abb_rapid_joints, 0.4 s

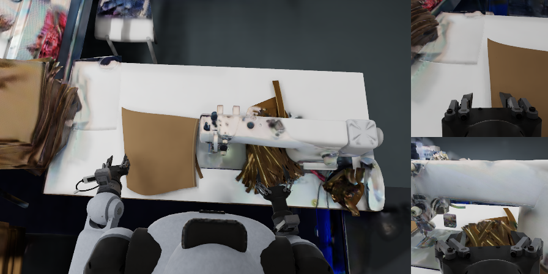R joints -126 74 35 134 11 6 -4, 305 -210 121, 96 15 -24, 16 -99 2, 90. L joints 108 -67 -49 -136 -44 42 -24, 333 360 60, 72 14 -67, 19 -98 0, 50. Camera 58 11 1176, 31 2 -95, 5 -100 0
T_ROB_R: MoveAbsJ [-125.8,73.9,34.7,134.3,10.9,6.3,-4.4], vmax, fine, tool0;
T_ROB_R: g_MoveTo 89.8;
T_ROB_L: MoveAbsJ [108.1,-66.6,-48.7,-136.1,-43.8,41.8,-23.6], vmax, fine, tool0;
T_ROB_L: g_MoveTo 50.1;

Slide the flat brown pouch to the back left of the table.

T_ROB_L: MoveAbsJ [108.4,-65.5,-47.3,-135.3,-43.1,40.1,-23.4], vmax, fine, tool0;
T_ROB_L: g_MoveTo 49.6;
